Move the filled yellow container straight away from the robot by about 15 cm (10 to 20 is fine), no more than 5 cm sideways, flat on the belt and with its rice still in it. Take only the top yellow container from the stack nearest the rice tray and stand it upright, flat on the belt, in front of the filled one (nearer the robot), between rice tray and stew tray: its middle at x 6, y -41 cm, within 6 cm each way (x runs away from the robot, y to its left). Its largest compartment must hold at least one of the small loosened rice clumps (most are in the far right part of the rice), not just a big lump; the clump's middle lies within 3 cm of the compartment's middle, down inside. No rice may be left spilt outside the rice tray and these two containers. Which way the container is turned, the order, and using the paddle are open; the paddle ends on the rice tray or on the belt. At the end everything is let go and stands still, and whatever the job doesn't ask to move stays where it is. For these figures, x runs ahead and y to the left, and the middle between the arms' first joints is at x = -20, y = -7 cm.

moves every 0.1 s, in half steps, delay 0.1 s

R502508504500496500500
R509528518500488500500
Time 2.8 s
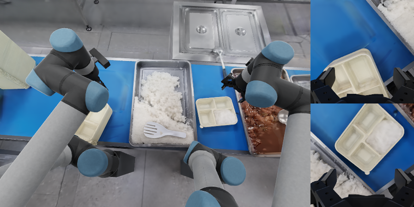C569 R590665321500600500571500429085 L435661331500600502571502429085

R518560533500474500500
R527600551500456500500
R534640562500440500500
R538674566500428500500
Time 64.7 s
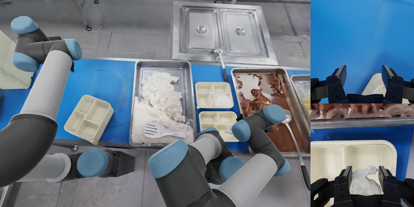C569 R616716290500600500498500400039 L381680366500600500599500511053

R496508492
R496506496
R496506496
R498504498
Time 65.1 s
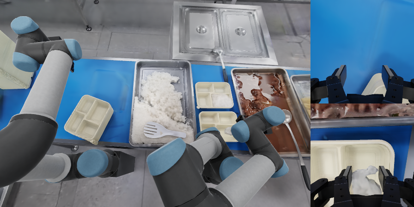C569 R615717289500600500498500400039 L381680366500600500599500511053

hold
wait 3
R500510502
R500522502
R500534502
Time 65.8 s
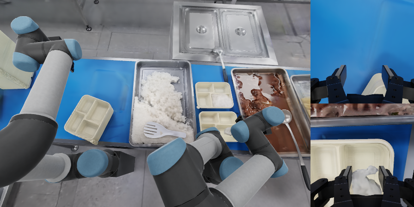C569 R615718289500600500498500400039 L381680366500600500599500511053

R500542502
R500546502
R500548502
R500550502
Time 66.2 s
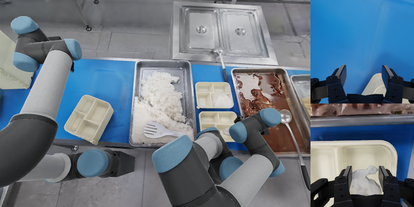C569 R615723289500600500498500400039 L381680366500600500599500511053

R498550502
R498538502
R498532502
R498526502
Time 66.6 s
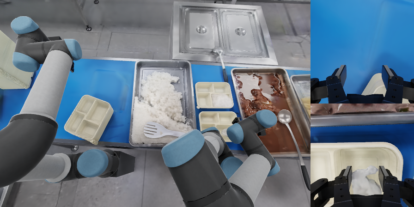C569 R615728289500600500498500400039 L381680366500600500599500511053

R500520500
R500516500
R500512500500498500514
R500508500500498500509
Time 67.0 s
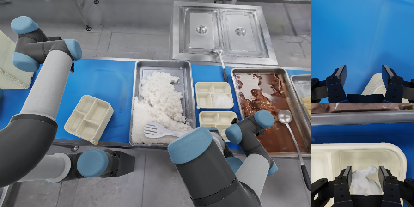C569 R615731289500600500498500400039 L381680366500600500599500511053

R500504500500498500509
R500502500500500500509
R500500502500500498509
hold
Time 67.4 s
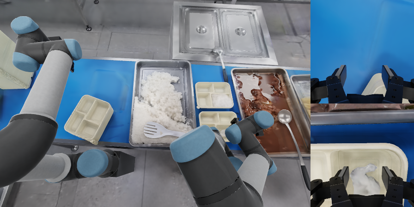C569 R615732289500600500498500400049 L381680366500600500599500511053

hold
hold
hold
hold
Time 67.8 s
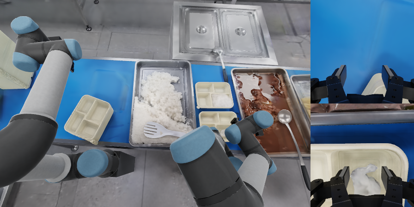C569 R615732290500600500498500400048 L381680366500600500599500511053

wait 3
R500488498
R500476498
R500464500
R502456500
R504450502
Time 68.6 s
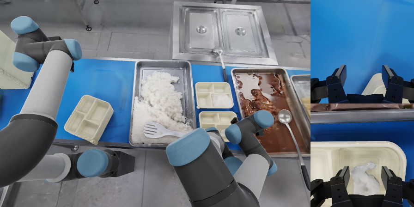C569 R615730289500600499499499400048 L381680366500600500599500511053

R504456502
R504454502502500500537
R504454502502500500537
R504450502502500500537
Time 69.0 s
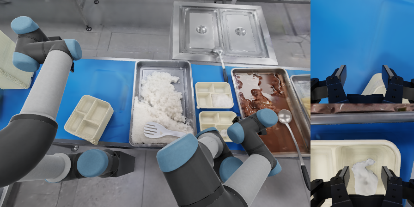C569 R615725289500600499499499400048 L381680366500600500599500511053

R504448502502500500537
R504446502500500500530
R504452502500500500516
R504462502
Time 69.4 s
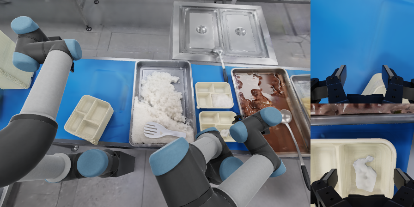C569 R615719289500600500499500400083 L381680366500600500599500511053

R504474500
R504484500
R504490500
R504492502
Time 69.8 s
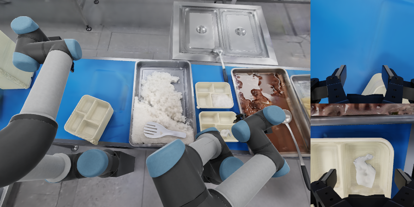C569 R615716289499600499499499400085 L381680366500600500599500511053

R504494502
R504494502
R502496500
hold
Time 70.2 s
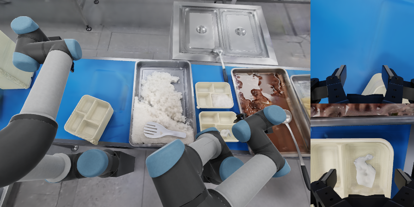C569 R615716289500600500499500400085 L381680366500600500599500511053

hold
hold
hold
hold
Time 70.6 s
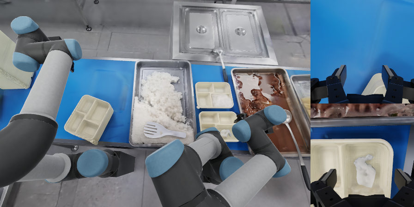C569 R615715289500600500499500400085 L381680366500600500599500511053

hold
hold
hold
hold
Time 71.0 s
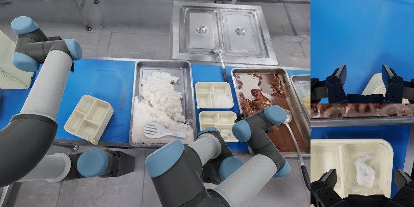C569 R615715289500600500499500400085 L381680366500600500599500511053

hold
hold
hold
hold
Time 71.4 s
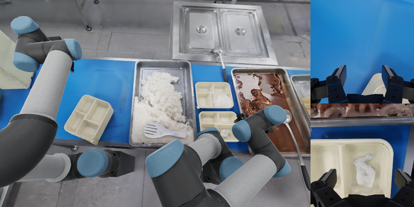C569 R615715289500600500499500400085 L381680366500600500599500511053

hold
hold
hold
hold
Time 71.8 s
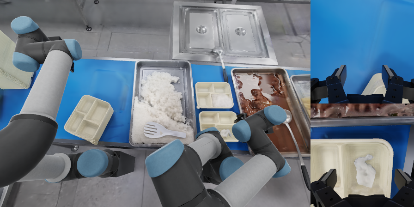C569 R615715289500600500499500400085 L381680366500600500599500511053

done
